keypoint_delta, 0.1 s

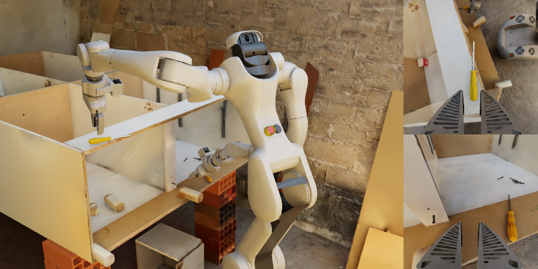R -41 967 1997, -45 64 62, 82 2 58, 37. L -387 505 1458, -14 89 43, 51 44 -74, 37. Base. Camera 1057, 0 34 94, 100 0 0

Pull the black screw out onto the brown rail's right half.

R469494482480501470474501490 L500500500502502497497498503 B500500500
